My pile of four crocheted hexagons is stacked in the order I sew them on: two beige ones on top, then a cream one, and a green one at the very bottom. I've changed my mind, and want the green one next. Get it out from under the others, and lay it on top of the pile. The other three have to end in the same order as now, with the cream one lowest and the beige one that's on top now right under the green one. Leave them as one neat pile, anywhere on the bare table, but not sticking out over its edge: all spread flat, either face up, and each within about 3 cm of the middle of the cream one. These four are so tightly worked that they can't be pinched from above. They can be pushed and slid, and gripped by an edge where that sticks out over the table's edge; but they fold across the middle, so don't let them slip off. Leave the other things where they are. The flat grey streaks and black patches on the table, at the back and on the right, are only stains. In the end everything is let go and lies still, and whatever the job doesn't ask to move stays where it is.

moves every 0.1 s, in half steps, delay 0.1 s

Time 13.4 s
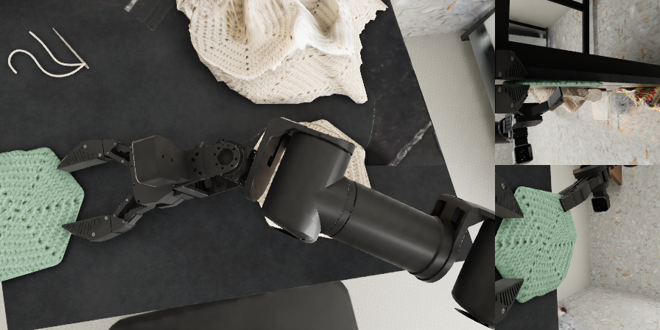C572 R465681285414549485482499598077e602638259 L444683260565506576504400504005e432610177

R576446506e580492517
R596448507e600490509 L502482500
R606458508502504500500 L504464503
R619472504500508500492 L517438512500506502496
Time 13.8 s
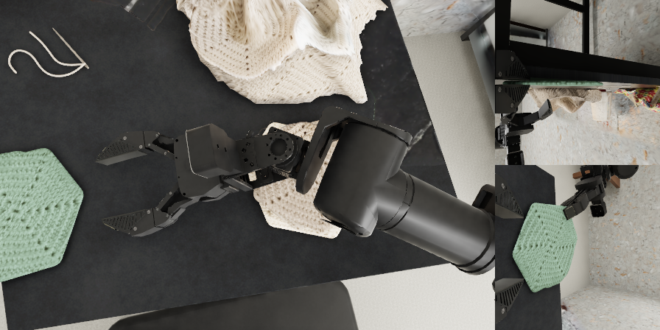C572 R481672286414549485483500598077e617637260 L444681259564507576504400506005e431607176

R627482503500510498492 L530426520497512504496
R631488503500510498488 L539418523497516504496
R629486503500510498492 L541420524497518504496
R631490503500510498490 L545426524497518504496e496468487
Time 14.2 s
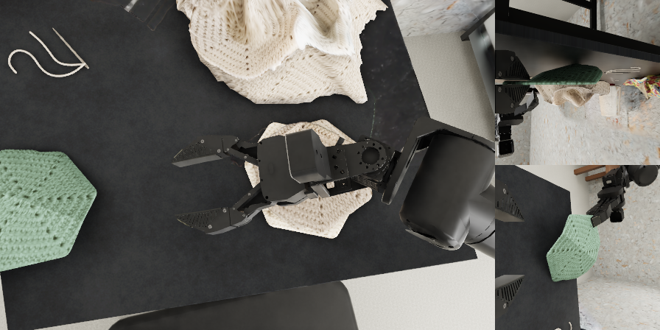C572 R506667286413549491489500599068e640631253 L449668263570511571508401508005e427595173

R631488501500510498493e607438442 L547430526497516504496e502482486
R633490502499510496490e601424441 L557440528500518502496
R631488499498510498492 L567450529502522502496
R633492502501510496490 L579466529502524502496
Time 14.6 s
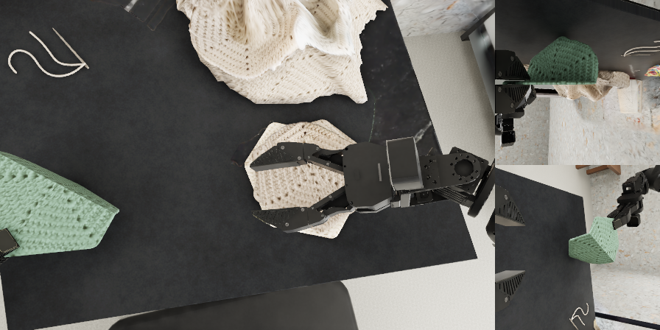C572 R536663288413549498497500600056e663614242 L461655269579516559512401510005e425590174

R633494498499508496493 L587474528502524502496
R632494497499508496490 L591478528500524502496
R581506497499506496492e531426478 L554484517500514500496
R531512492497502496495e508482485 L517490506e499506504
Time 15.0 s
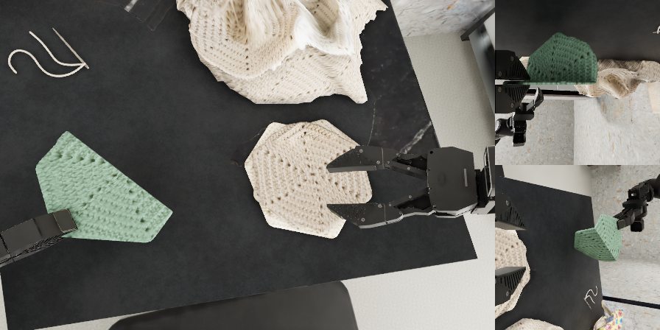C572 R557661288414550502502499600047e676594238 L475652273586517548515402509005e422588180

R504502497 L502496502e505510495
L501494504
L502494502
L502496502
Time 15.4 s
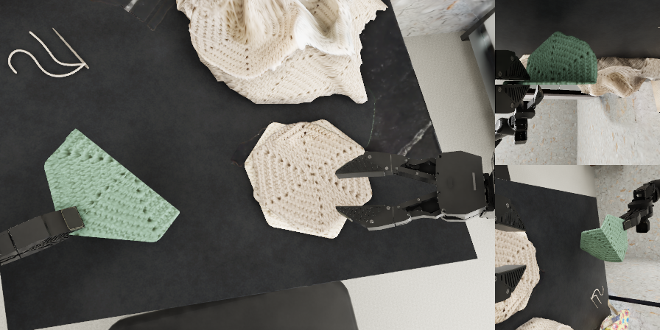C572 R559662288414552502503500600044e677592237 L476652273587517547515402508005e422589181

L502496502
hold
hold
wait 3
R518512513501498506500 L543492508498510500496
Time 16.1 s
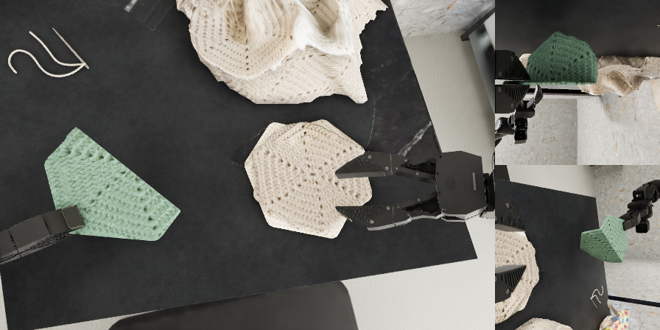C572 R559662288414551502503500600044e677592236 L477652274587517547515401508005e421589182

R539524525501494510500 L586484518496518499496
R552536533501496510492 L606480520496524499496
R550532533503496510492 L607484516494524497496
R553530525501496508491 L605488516492526499496
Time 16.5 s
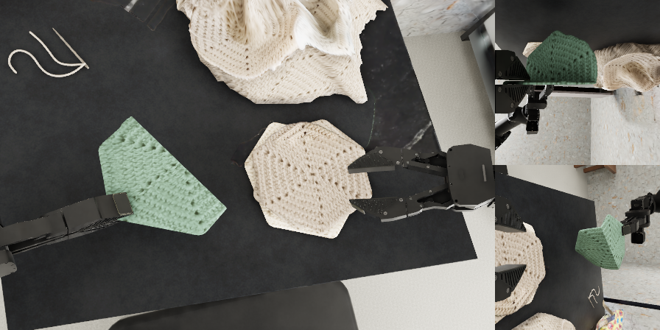C572 R566666291410545498498500600041e676596235 L493648278592517536515401508005e418583195

R556526520499498504495 L603492514492526499496
R559520510 L603496516494524499496
R562518502500500502500e497508479 L602496520494522499496
R565518497e497510477 L598496525496514499496
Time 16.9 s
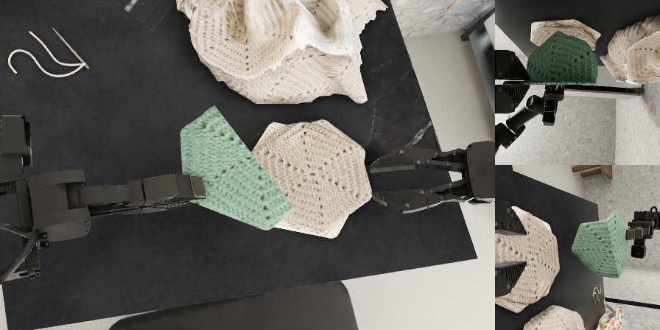C572 R577670293409541496495500600034e675599234 L514645283596517520515402511005e418572224

R564518501500500502500 L595498531500508500496
R565516499500500502495 L595500531500506500496
R564518501502500500495 L594502535500506500496
R565516499500500500494 L592504535500508500496
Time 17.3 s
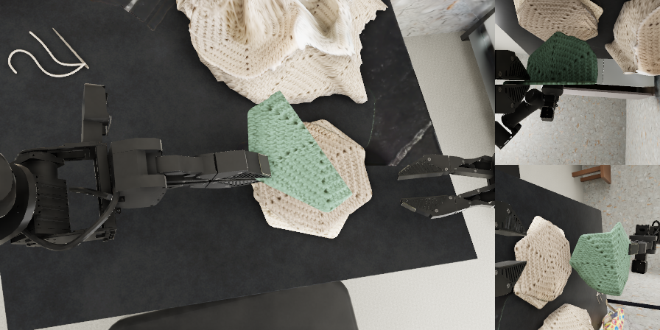C572 R590673292408539495494500600032e674601230 L533644291597517515516402511005e426572242

R564516501500500500500 L590506538500506500496
R538510503 L589504540500506500496
R514504504 L589504540
R502500502 L589504542502506500496
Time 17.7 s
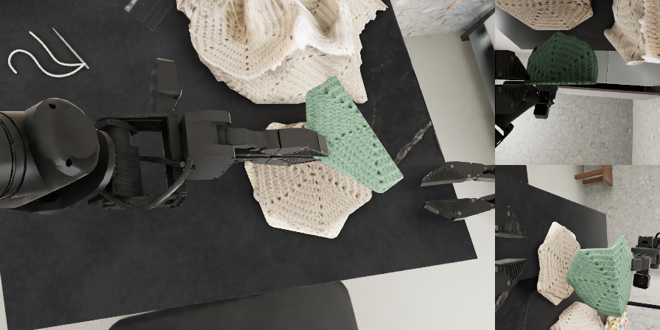C572 R599675292408539494494500600028e673602229 L551645299598517511516402511005e437575257

Re497508496 L587506540502506500496
L557520526
L525534507
L493538493e499534494
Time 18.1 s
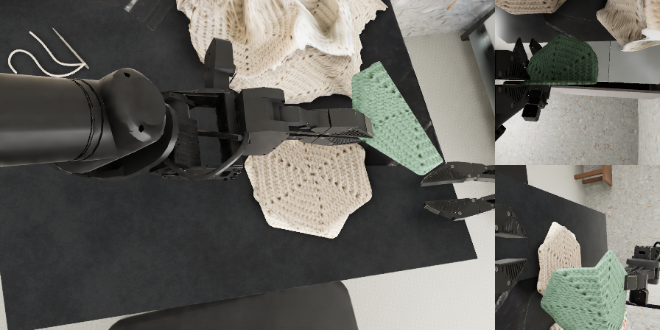C572 R599675292408539494494500600028e673603229 L565647305598517509517402509005e447578266

L478530483e484526486
L455518474
L443506462
L437512459
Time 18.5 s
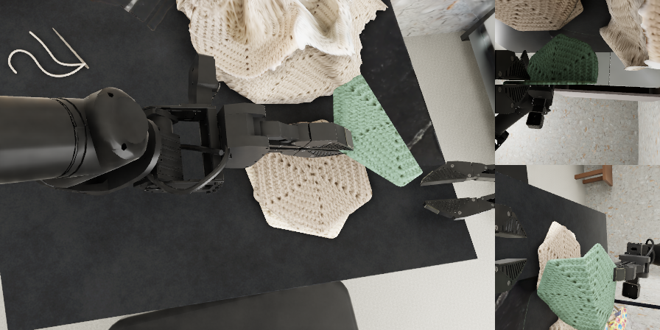C572 R599675292408539494494499600028e673603229 L557653300598518509517402509005e443582262

L439518462
R468490514500502498500 L442532464
R436478528501502496500 L446540467
R421466532501500494500 L454554470
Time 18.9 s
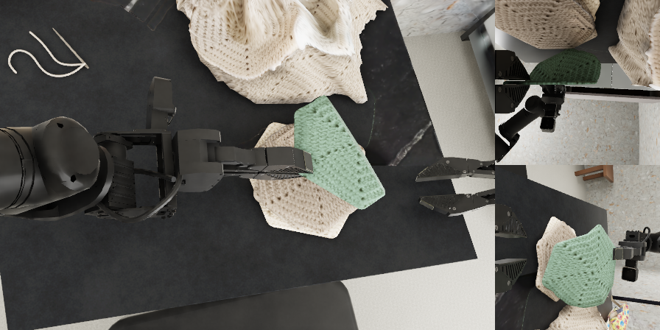C572 R596674295409541496496500600028e673602230 L546656294598517509516402508005e437582256

R421468534501502494500 L459564472
R420472528501500494500 L470566480
R418480521501500492500 L478566487
R416496509502500488500 L489554490
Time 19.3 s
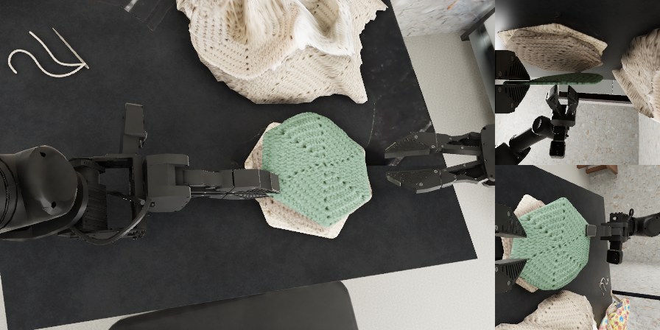C572 R578669302412547499498500600028e674600236 L538670289598517509516402509005e436588254

R413508499502500488500e486526516 L493544493
R444504493e487524504 L499522496
R476494497 L501510496
L502502498e499510494
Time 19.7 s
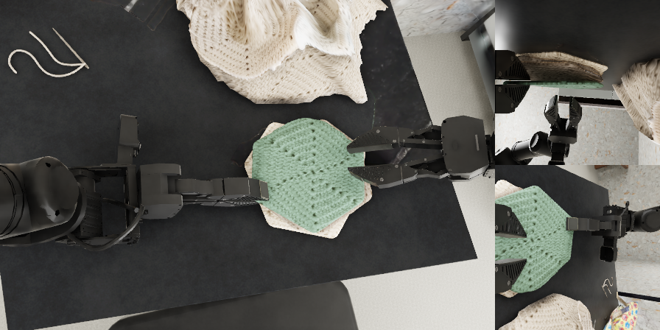C572 R568670302414551499498499600028e672603239 L537675289598517509517402509005e438592255

L502502498
hold
hold
hold
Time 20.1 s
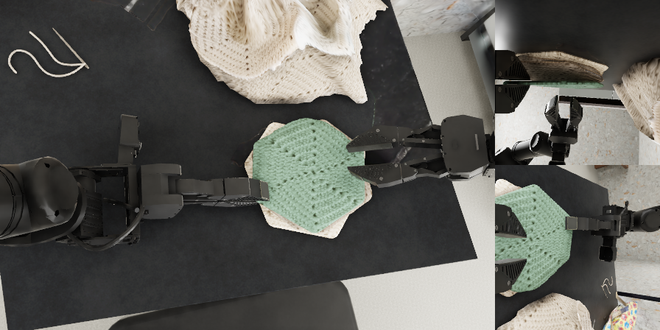C572 R567670302414551499498500600028e672604239 L537675288598517509516402509005e437592254

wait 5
R488526500 L500498498498500500514
R476552501 L500494498498500500512
R480538497 L488494498500500500510
R492510501 L476496497
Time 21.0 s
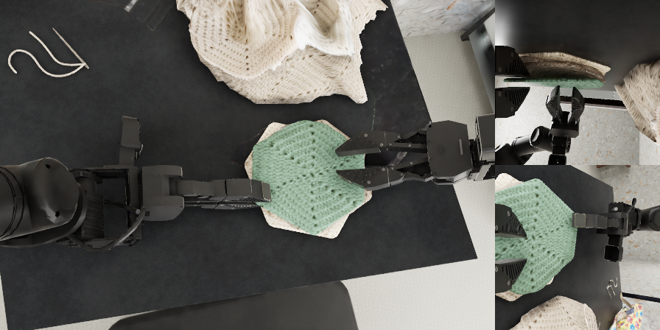C572 R564676302414551499498499600028e670608239 L537675288598517508517402510014e437592254

R504508499 L447498489
R506508499 L426500482
R514486498 L419484485
R522464499 L425464484
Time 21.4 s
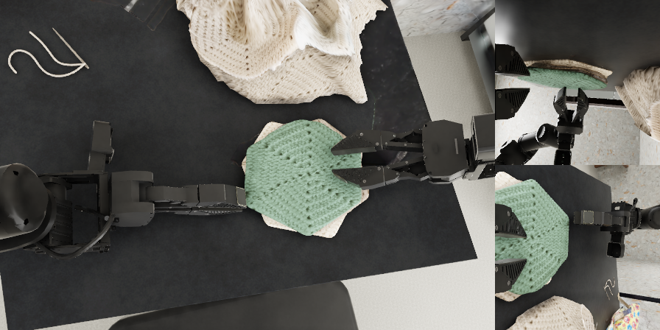C572 R564676302414551499498499600028e669608239 L526674285598517508517402510016e433590250

R546444500501498504500 L449454491500500498509
R571440499501496510500 L470456496500500498509
R587462499499496510500e518470472 L480456497502500500514
R589480502499496508500e506492469 L478458495502498500510
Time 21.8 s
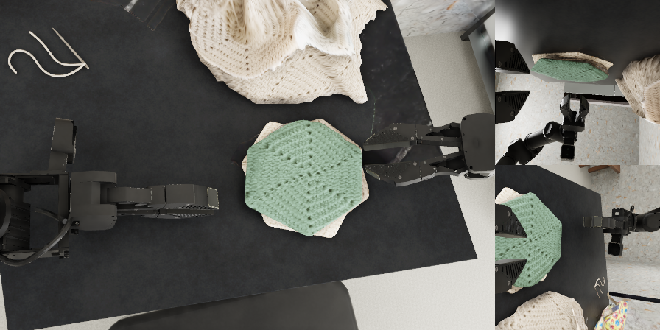C572 R574665302411546497496499600028e674599237 L517666282598517508516402510024e427583243

R552490505 L486474498500500500507
R517496506 L496492499
R500496500 Le497504494
R500496500 Le497504492
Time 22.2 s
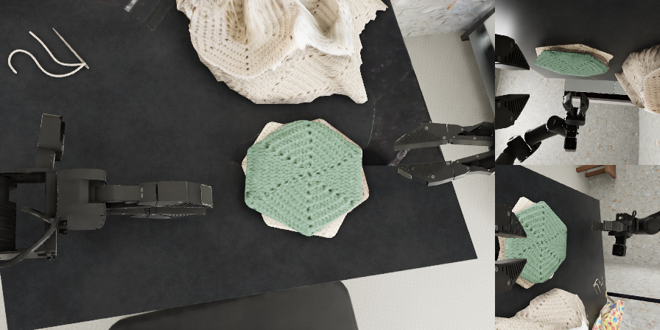C572 R583664302410544496495500600028e675598234 L515662282598517508516402509032e425580240

R500496500
hold
hold
hold
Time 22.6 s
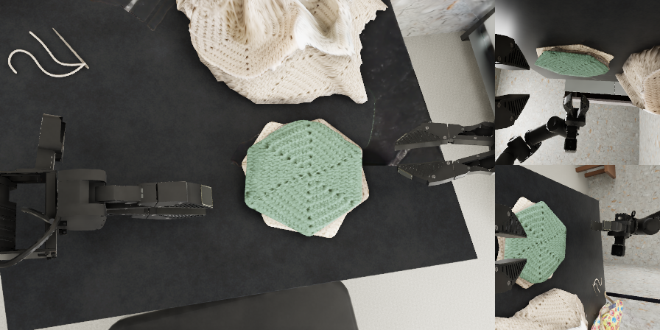C572 R583664302410544496495500600028e675598234 L515662282598517508517402510032e424581239

hold
hold
hold
hold
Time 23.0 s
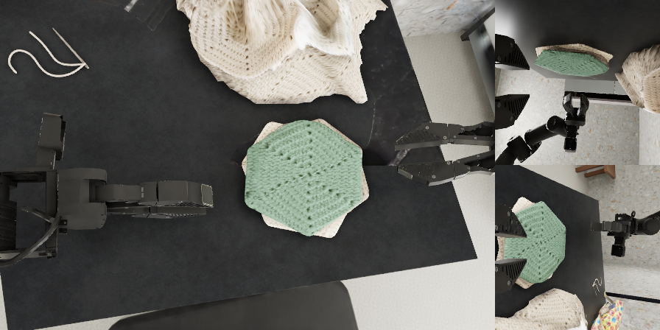C572 R583663302410544496495500600028e675598234 L515662282598517508516402509032e424581239

hold
hold
hold
hold
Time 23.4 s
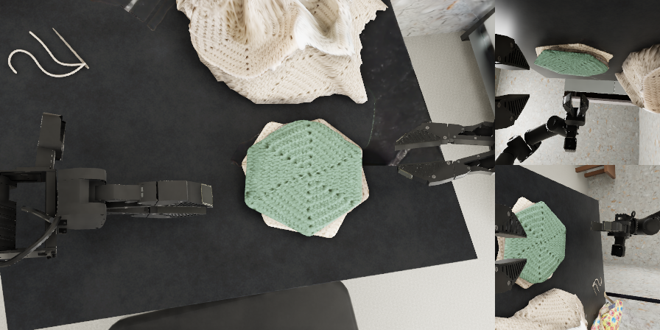C572 R583663302410544496495500600028e675598234 L515662282598517508516402509032e424581239

hold
hold
hold
hold
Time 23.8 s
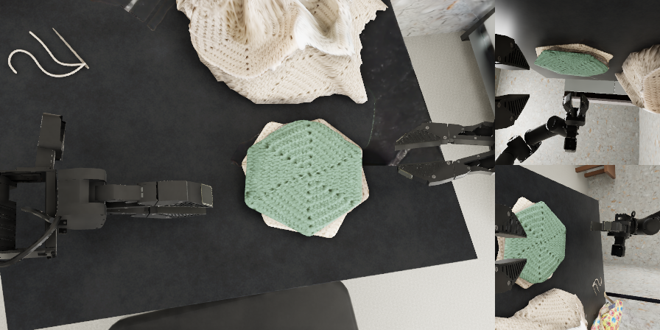C572 R583663302410544496495500600028e675598234 L515662282598517508516402510032e424581239

done
